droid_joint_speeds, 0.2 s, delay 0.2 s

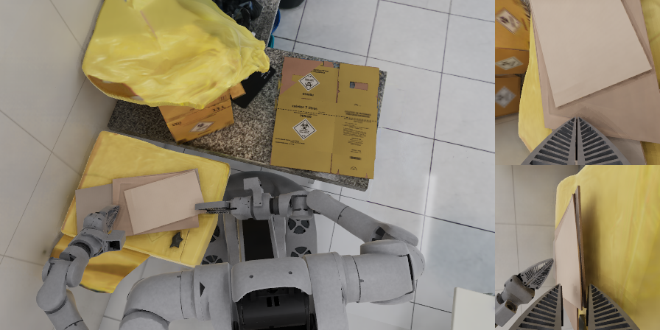R joints -75 -34 -56 -84 99 -34 20, 303 177 104, 11 97 -24, -2 -24 -97, 33. L joints 129 19 -45 -110 53 -44 -39, 326 460 122, 68 -14 -72, -71 15 -69, 0. Camera -46 30 1442, 34 -1 -94, -9 -100 -2

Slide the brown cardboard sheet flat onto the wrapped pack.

[0.00, 0.00, 0.00, 0.00, 0.00, 0.00, 0.00, 0.72, -0.01, -0.01, 0.02, 0.04, 0.05, -0.01, 0.05, 1.00]
